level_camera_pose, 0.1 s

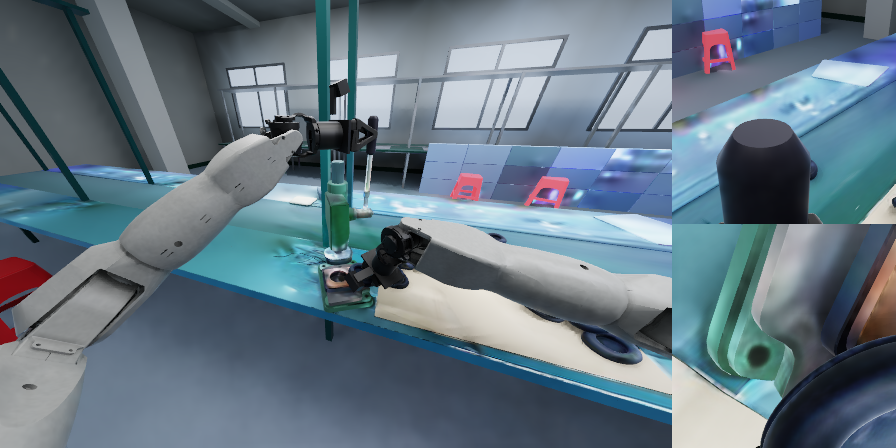R 104 408 400, -16 93 34, -51 -37 78, 19. L 85 32 516, 90 1 43, 43 1 -90, 26. Base. Camera 506, 0 48 88, 100 0 0
R526602350484593534449463578019 L521508379590501543543501410026 B500500500

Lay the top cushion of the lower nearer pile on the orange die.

R520602351486592538457460581006 L521508379591500542542501409021
